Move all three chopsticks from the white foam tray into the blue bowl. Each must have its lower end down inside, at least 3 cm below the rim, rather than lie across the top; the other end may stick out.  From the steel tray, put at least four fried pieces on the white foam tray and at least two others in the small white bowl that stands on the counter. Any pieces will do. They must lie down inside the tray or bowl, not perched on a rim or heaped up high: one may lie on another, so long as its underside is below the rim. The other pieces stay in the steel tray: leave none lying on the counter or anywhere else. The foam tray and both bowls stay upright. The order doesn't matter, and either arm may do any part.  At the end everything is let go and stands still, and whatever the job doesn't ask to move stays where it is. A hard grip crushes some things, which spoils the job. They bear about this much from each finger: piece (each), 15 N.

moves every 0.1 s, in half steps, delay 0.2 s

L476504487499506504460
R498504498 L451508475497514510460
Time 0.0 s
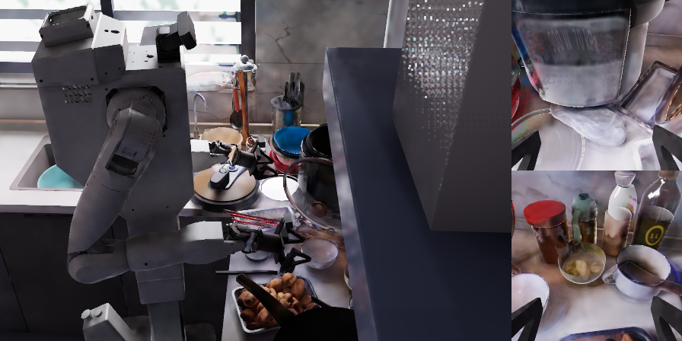C534 R534783565594533511513497401089e375776551 L514791686591540512514498401089e357774660

R498504498 L432512465498518514460
L426520468500518514477
L428516464498520514493
L428514466498518514500
L428512466498516512500
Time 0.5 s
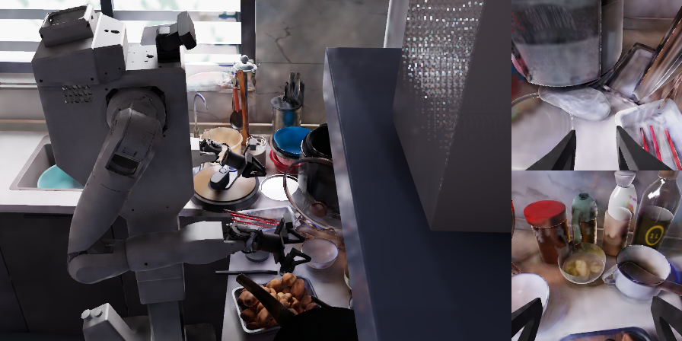C534 R534783565594533511513497401089e375776551 L503792679589546501502498400031e347769664

L426514464498516512500
L426516464500510512500
L428514466501504510500
L428512464501502508500
L428512468503498508500
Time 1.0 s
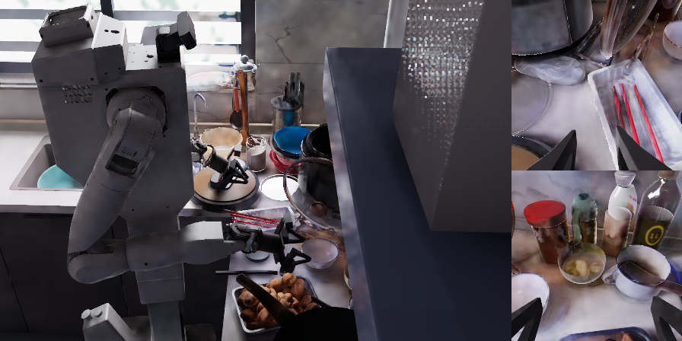C534 R534783565594533511513497401089e375776551 L487795671583554491491497400031e333758668

L426514468503494506500
L428512464501494506500
L436526467501492508500e459448517
L453534474501494506500e478466576
L465536475501500504500
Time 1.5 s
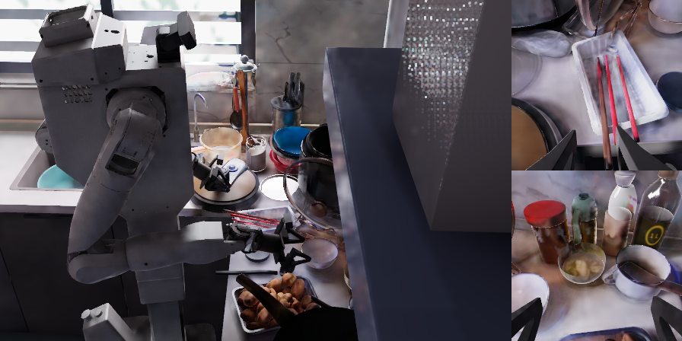C534 R534783565594533511513497401089e375776551 L470798662581559495494500400031e320745666

L471534488
L487530494e508502560
L501524494
L510520503
L510516503e516514530
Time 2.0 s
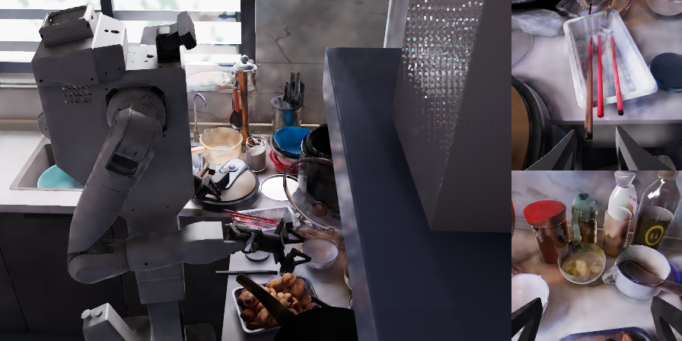C534 R534783565594533511513497401089e375776551 L464805657580561497496500400031e318741680

L506516501500498502500e517512539
L504512501
L504512503
L502516500
L502514500e515506538
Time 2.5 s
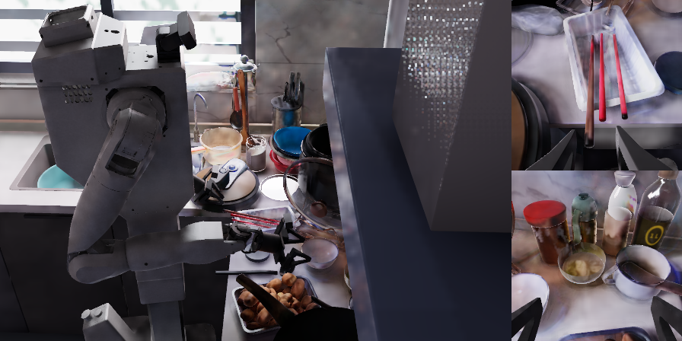C534 R534783565594533511513497401089e375776551 L466808657580560498497501400031e321744685

L502506500e513504540
hold
hold
hold
hold
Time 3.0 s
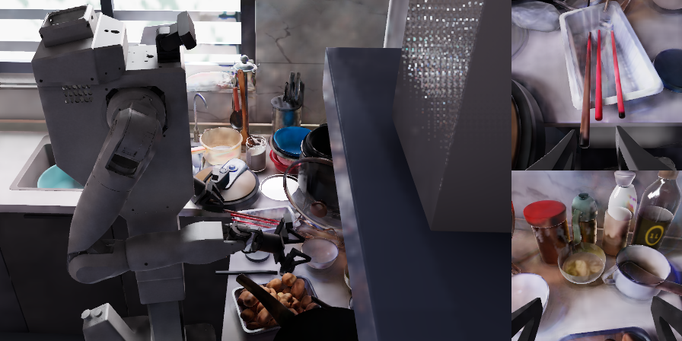C534 R534783565594533511513497401089e375776551 L466810656579561497497500400031e324745690

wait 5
L502506500
L504512501
L504510501e514506528
L506508501e517506537
L506510501
L506514501
L504514499e516506528
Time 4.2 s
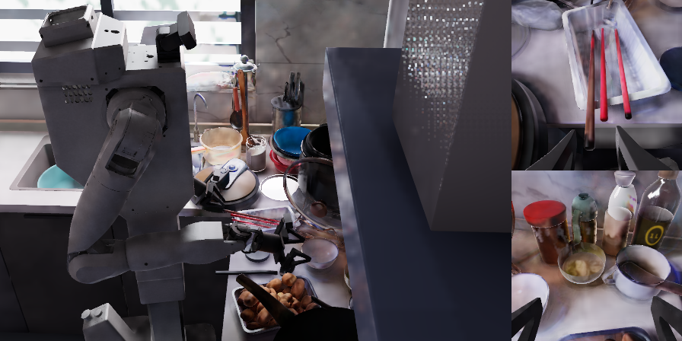C534 R534783565594533511513497401089e375776551 L467811658579561498497501400031e326746694

L504512497e521506537
L508512501
L507514505
L506512501
L504512501e520506531
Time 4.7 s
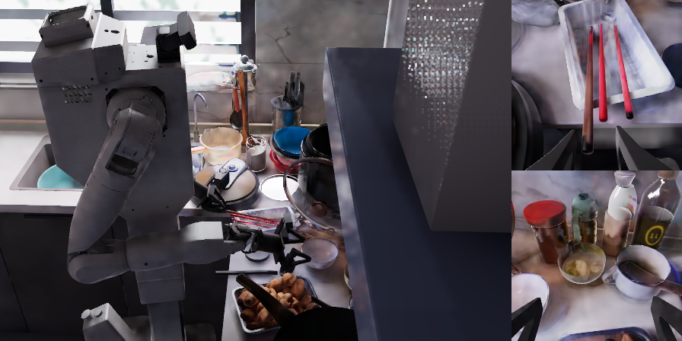C534 R534783565594533511513497401089e375776551 L468815658579561497496500400031e330748700

L506512499e525506540
L508514501
L508512503
L506512499
L506512497e521508523
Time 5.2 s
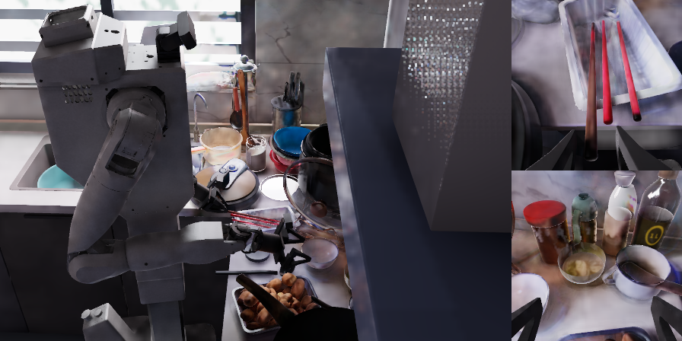C534 R534783565594533511513497401089e375776551 L469818659579561497496501400031e333749705

L509514495e524508529
L508512497
L510512503
L506512501
L506514499e518506517
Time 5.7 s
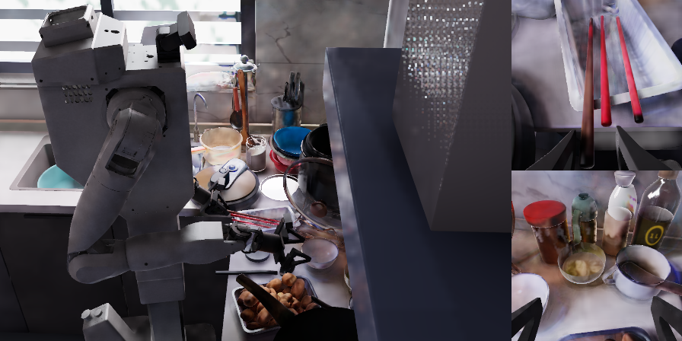C534 R534783565594533511513497401089e375776551 L470821658579561497496500400031e337751708

L506512497e521506521
L508512497
L510512501
L506510499
L503504496498502500494
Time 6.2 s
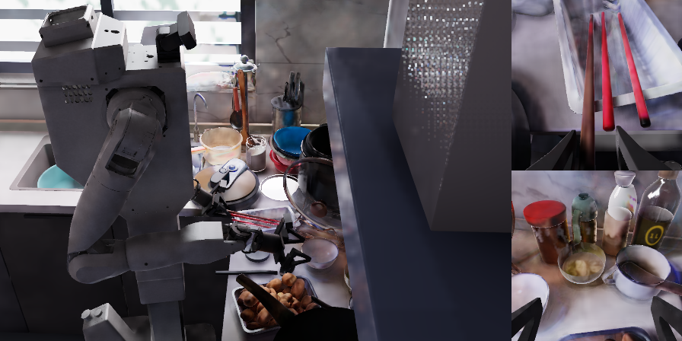C534 R534783565594533511513497401089e375776551 L472824658579561497496500400031e340752711

L501500496498502500494e507500509
L501500496498500500489
L500500498500500500489
L500500498500500500489
L500500498500500500490
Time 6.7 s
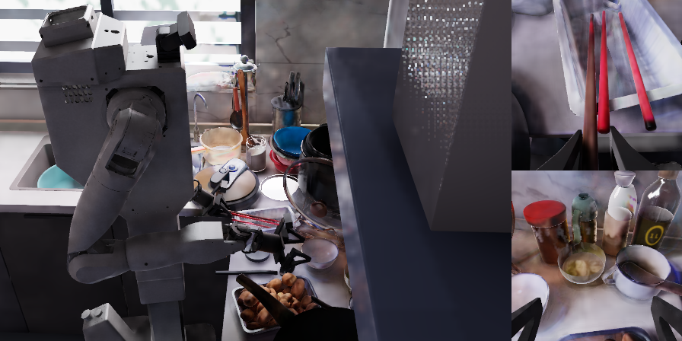C534 R534783565594533511513497401089e375776551 L473825659579561497496500400020e342752712

L500500498500500500494
L500500498500500500494
L498500498500500500494
L500500500500500500504
hold
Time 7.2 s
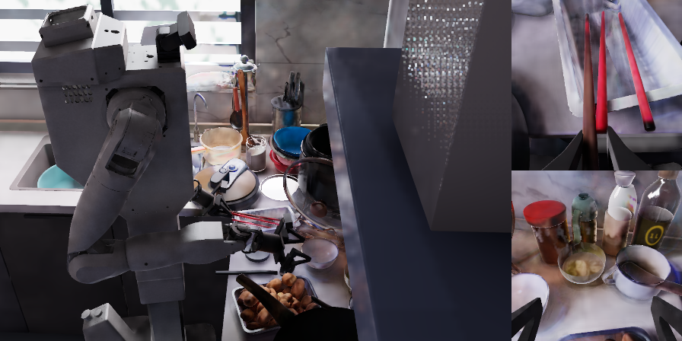C534 R534783565594533511513497401089e375776551 L473825658579561497496500400017e342753712

hold
L500500500500500500514
L500500500500500500510
L500498500500500500506
hold
L496496501e509494521
L490494501e508490527
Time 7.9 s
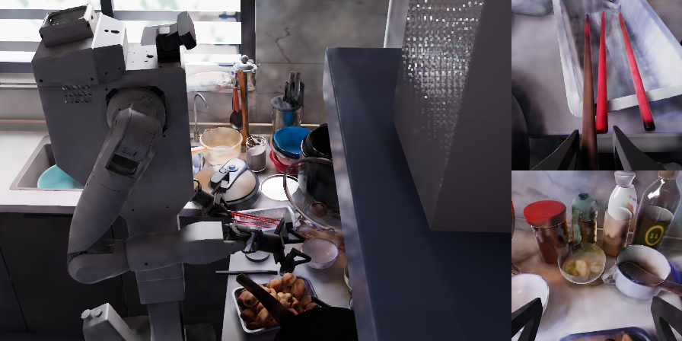C534 R534783565594533511513497401089e375776551 L473825658579561497496500400026e342752712

L489492505
L491490507
L494490503
L492494503e507490521
L496496503e509492521
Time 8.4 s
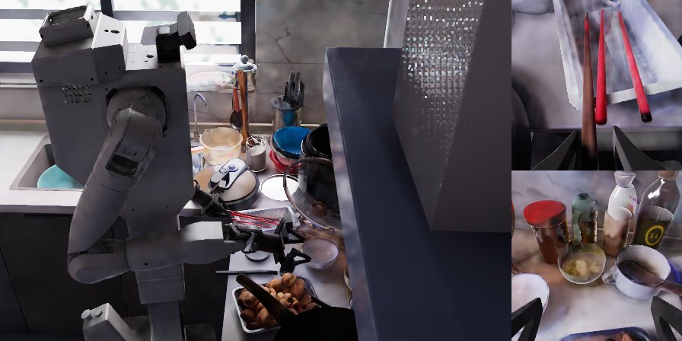C534 R534783565594533511513497401089e375776551 L471824658579561497495500400026e343751715

L500496502
L504494501
L502496500
hold
hold
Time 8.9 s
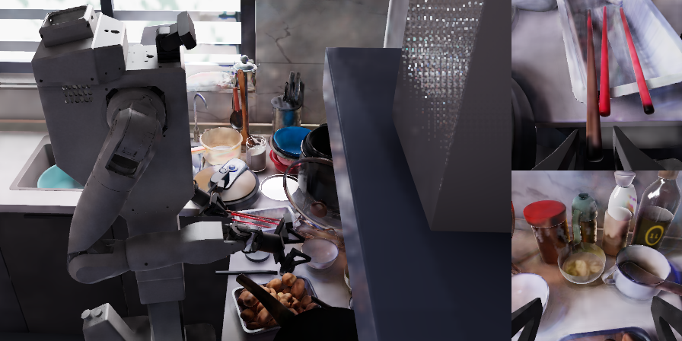C534 R534783565594533511513497401089e375776551 L469824659579561497496501400026e343750718

hold
L502496500
L502492498
L502494498500500500494
L500498500500500502494
L500502500500500502489
L500500500500500500489
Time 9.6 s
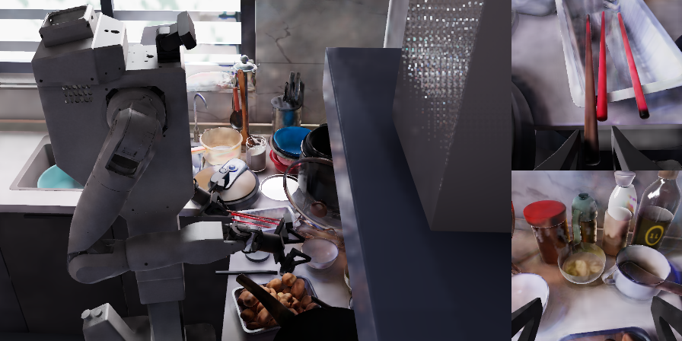C534 R534783565594533511513497401089e375776551 L470823659579561497496500400023e343750718

L500500502500500500491e505500507
L500500502502500500494
L502500502502500500494
L500500498500500500495
L499502496500500500495
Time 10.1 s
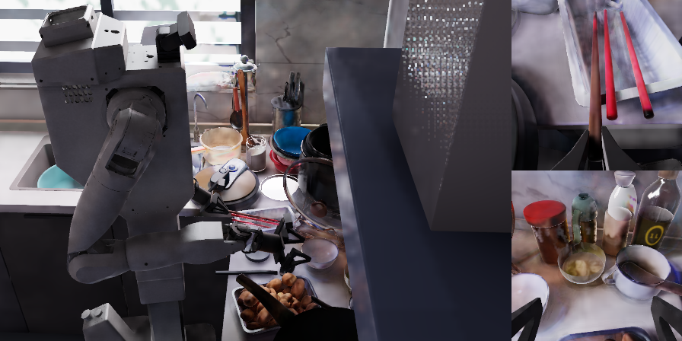C534 R534783565594533511513497401089e375776551 L470823659579561497496500400009e344749719

L498500498500500500504
hold
hold
hold
hold
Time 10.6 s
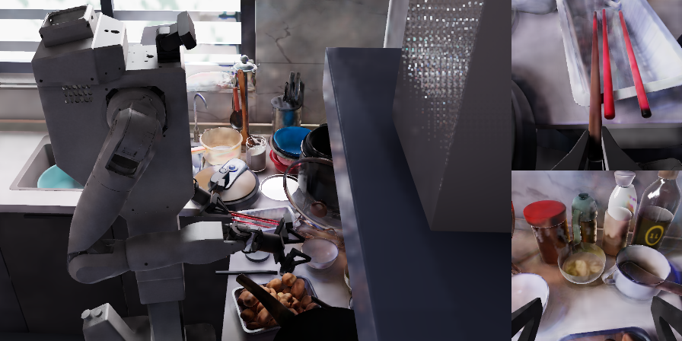C534 R534783565594533511513497401089e375776551 L470823659579562497496500400009e344749719

L496490501
L492480501
L469458508
L447444517500502498500e488432563
L444430541501496496500e489412581
L453422562501490494500
L487424581503480494500
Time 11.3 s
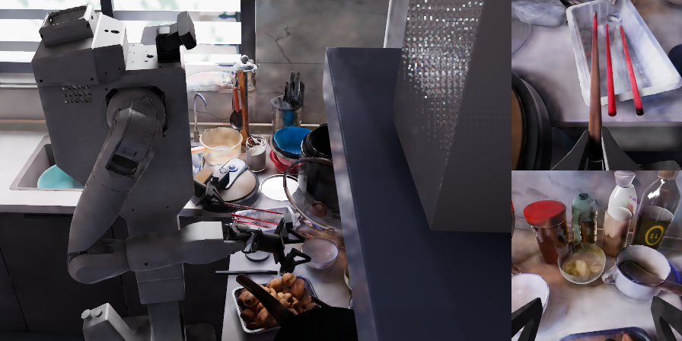C534 R534783565594533511513497401089e375776551 L465813661581559498498500400009e342742725

L510434588500474498500e506448545
L526438590500470498500e510466534
L538436590501472496500
L530452575500478498500
L520468559500486500500
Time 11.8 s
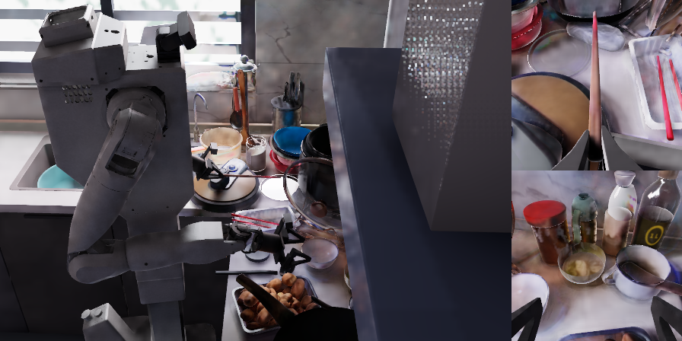C534 R534783565594533511513497401089e375776551 L467795684581556517520501402009e341728737

L517478555500488502500e477500479
L511484540500492500500e467510463
L515488542498492500500
L514496546496494503500
L525488566500494502500e478518465
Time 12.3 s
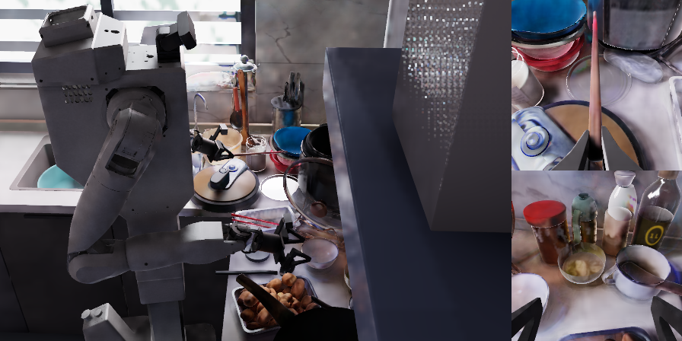C534 R534783565594533511513497401089e375776551 L474786699580554527531501405009e339727736

L518490545e469530447
L513502550497494504500e473532448
L520506559496496503500
L530500575498498502500
L522500549e497526475
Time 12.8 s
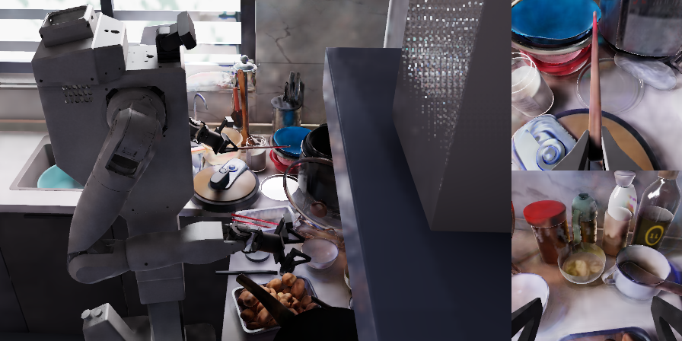C534 R534783565594533511513497401089e375776551 L479784710578557527532500405009e336730730

L520504543499504504500e496534467
L525504556
L529500572500500502500
L521504555e509532479
L522502545499504504500e512542473
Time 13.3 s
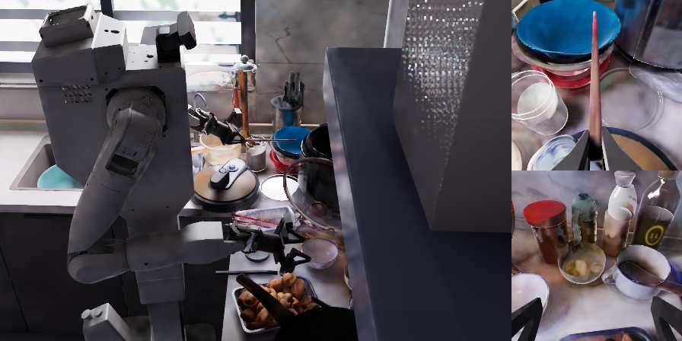C534 R534783565594533511513497401089e375776551 L486784725578558525531500405009e337735728

L525502554
L523502556498498500500
L519504553500500502500e518528488
L514502528e513534478
L514496528
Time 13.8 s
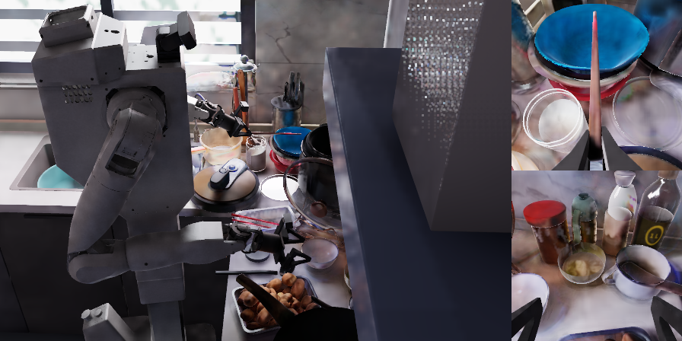C534 R534783565594533511513497401089e375776551 L491784738577560523528500404009e341740727

L507502523498498502500
L505504521
L505504521e508522483
L508502515500502500500e509526481
L508498517
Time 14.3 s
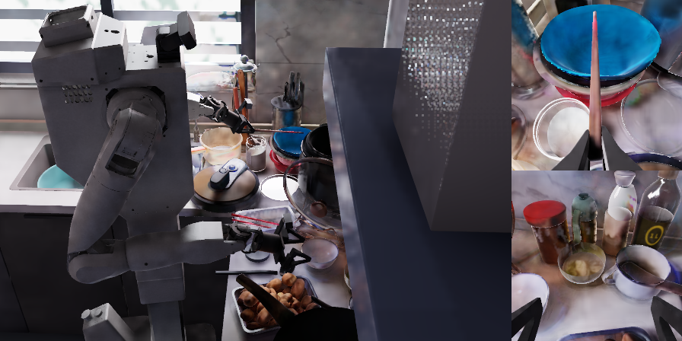C534 R534783565594533511513497401089e375776551 L494784743576562522527501404009e344744726

L502504514
L502504514
L500504512
L501500510e504512488
L499502504e502512488
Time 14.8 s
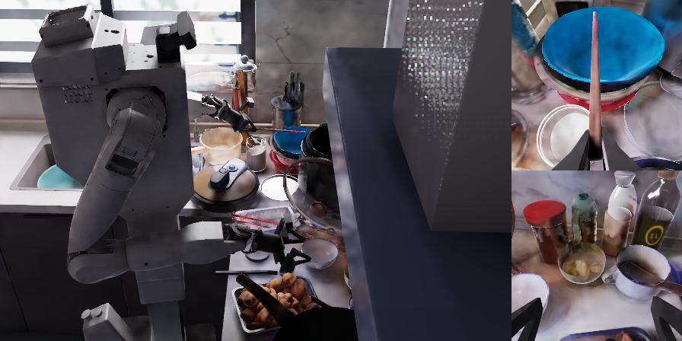C534 R534783565594533511513497401089e375776551 L496784746576561521526501404009e346747724

L499502504
L497504504
L496506501
L498504502
hold
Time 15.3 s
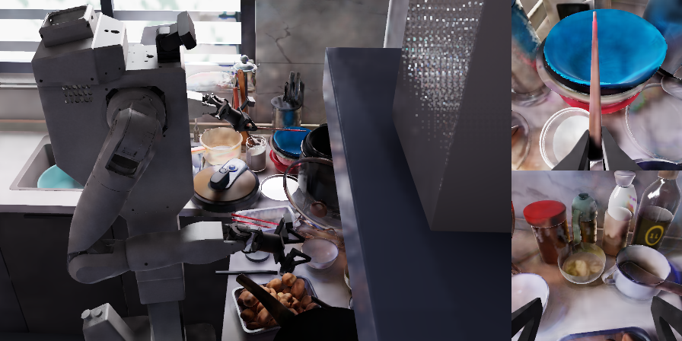C534 R534783565594533511513497401089e375776551 L496784747576561521526501403009e347748724

hold
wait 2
L502504500497500506500
L506508501496500512500
L512510502496500514500
L514508504498502512500
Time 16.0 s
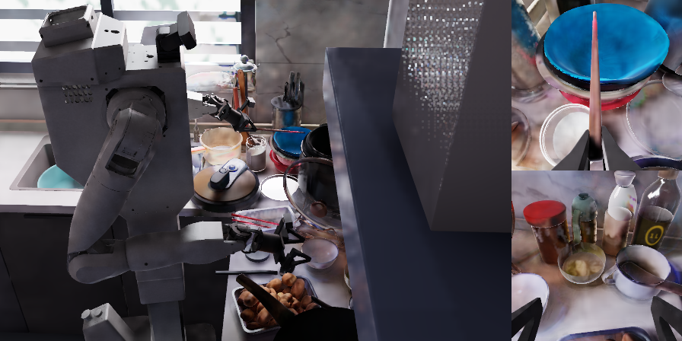C534 R534783565594533511513497401089e375776551 L496785747574564521527500404009e347748724

L514510502498502512500e527482542
L512506504499502510500e522474547
L512504504501504508500
L512506504501502506500
L508508501e513474536
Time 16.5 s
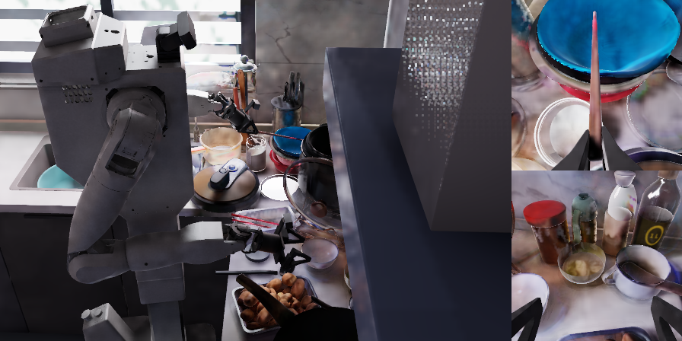C534 R534783565594533511513497401089e375776551 L498788748568571519527499404009e352748729

L506502501e509466542
L506496503504504503514
L501498504504502503513
L501498504502500500509
hold
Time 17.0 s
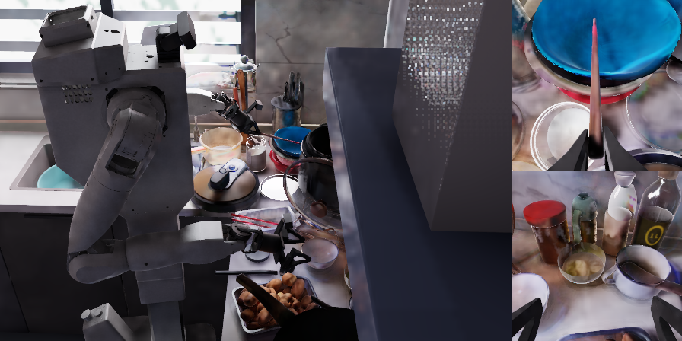C534 R534783565594533511513497401089e375776551 L499789747566573518527499404016e355744734

hold
hold
hold
hold
hold
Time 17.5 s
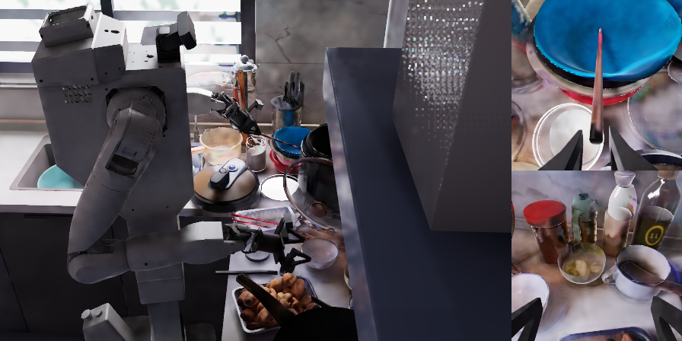C534 R534783565594533511513497401089e375776551 L500789748566572519527500404021e354744734

hold
L487482494503500490500
L475462491504500482500
L471468462504504484537
L475486430500506488537
L478496424499506490523e463524445
L487504430499504496505e479534447
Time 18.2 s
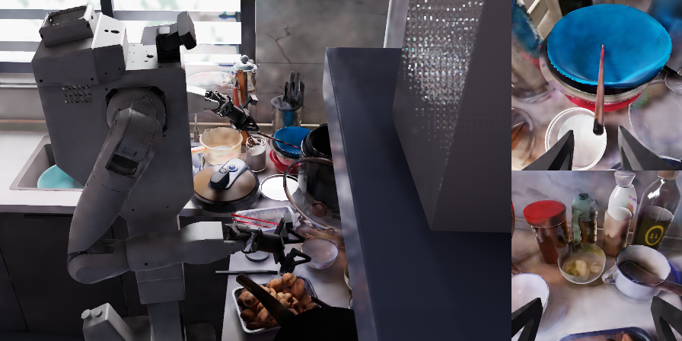C534 R534783565594533511513497401089e375776551 L497783745573565521526502403044e349741732

L498514427496504499500
L508514422496506501500
L508498455
L508498455500504500500
L508506441500506502500
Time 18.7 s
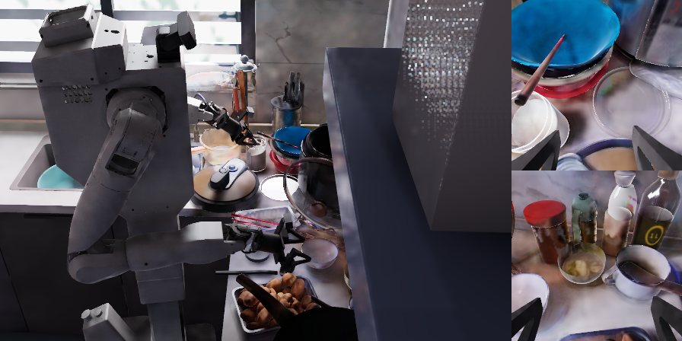C534 R534783565594533511513497401089e375776551 L495786727575564516520501402057e345745725

L509512418496508501500e513530478
L509502449e508522483
L508502457500502500500
L507506444500504502500
L507512418496510501500
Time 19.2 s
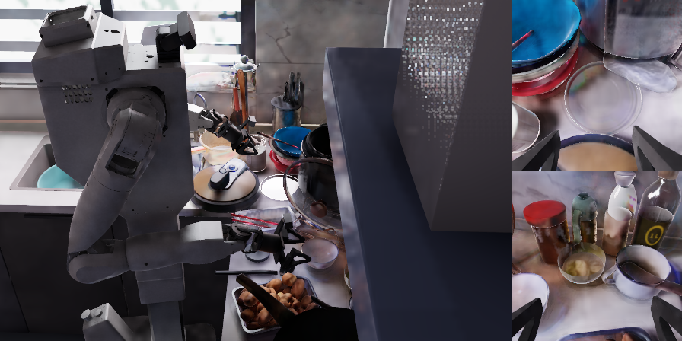C534 R534783565594533511513497401089e375776551 L496788714574566512516501401057e348749723

L507502448498506500500
L506504456500502502500
L505508444499504504500e524514501
L505512418496508503500e530518504
L505504446498506502500
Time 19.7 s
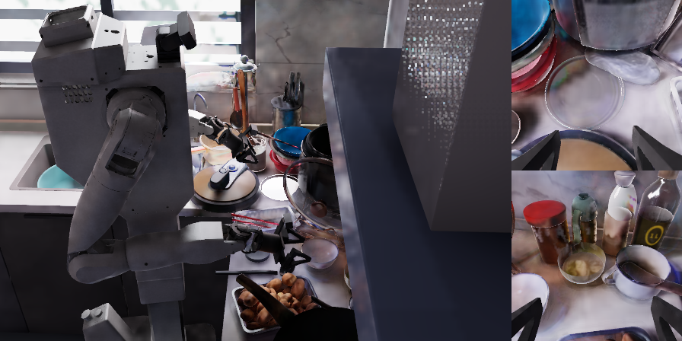C534 R534783565594533511513497401089e375776551 L496792701572568510511502401057e351752722

L507502461502504502500
L505508448501504506500
L500516421497508508500e534522499
L503506448496504503500e529508512
L506504454497506504500
